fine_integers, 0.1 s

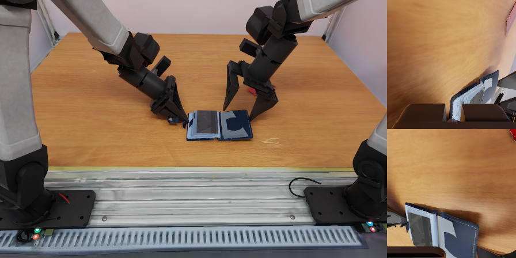R 236 -105 45, 2 40 -92, -6 -91 -40, 74. L 242 32 12, -8 -76 -65, 3 -65 76, 0. Camera -196 31 425, 70 -3 -71, -3 -100 2
23582,-10515,4482,-27279,902,-67,7400,24190,3222,1238,22811,-46,-1033,0

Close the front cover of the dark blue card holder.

22990,-9758,6097,-25892,665,173,7396,24573,2886,831,22944,33,-925,26
